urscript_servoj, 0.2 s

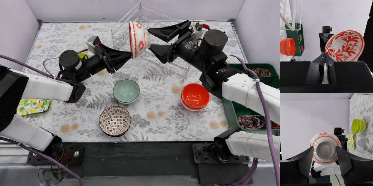R joints 28 66 36 31 -17 92, 298 -49 303, 71 71 0, -2 2 -100, 59. L joints -26 88 27 71 33 -103, 283 29 246, 51 -85 14, 4 18 98, 3. Camera -136 -8 706, 50 0 -87, 0 -100 0
servoj([0.4841, 1.1564, 0.6344, 0.5326, -0.2996, 1.6131]) # right
rq_move(81) # right
servoj([-0.4618, 1.5413, 0.4657, 1.2416, 0.5738, -1.7941]) # left
rq_move(247) # left

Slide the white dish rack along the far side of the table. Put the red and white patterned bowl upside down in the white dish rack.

servoj([0.4815, 1.1638, 0.6374, 0.5358, -0.3193, 1.6133]) # right
rq_move(83) # right
servoj([-0.4618, 1.5413, 0.4657, 1.2416, 0.5727, -1.7931]) # left
rq_move(255) # left
